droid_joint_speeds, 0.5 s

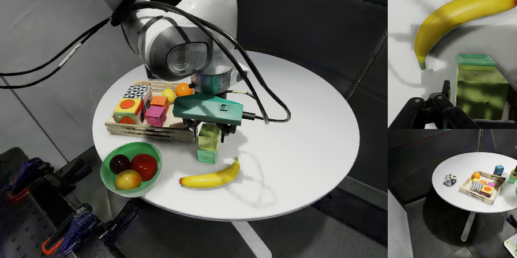R joints -15 32 -5 -121 5 153 -47, 538 -197 88, 0 1 -100, -40 91 1, 71. Camera 214 -417 498, 55 47 -69, 62 -79 -4

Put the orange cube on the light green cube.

[0.18, -0.28, -0.02, -0.07, -0.06, -0.22, 0.20, 0.29]
